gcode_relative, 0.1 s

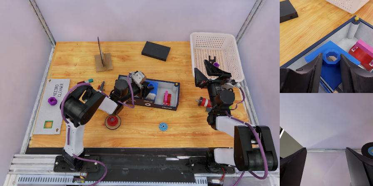R 370 -252 270, 98 10 18, 14 30 -94, 71. L 376 -29 101, 58 -81 -10, -81 -58 7, 32. Camera -171 17 974, 50 1 -87, 1 -100 0

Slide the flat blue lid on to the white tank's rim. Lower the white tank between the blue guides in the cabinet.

T1 G91 G1 X0.0 Y0.0 Z0.0 A0.0 B0.0 C0.0 S71.3
T2 G91 G1 X-0.7 Y-0.6 Z0.9 A-0.1 B-0.4 C-0.4 S0.0
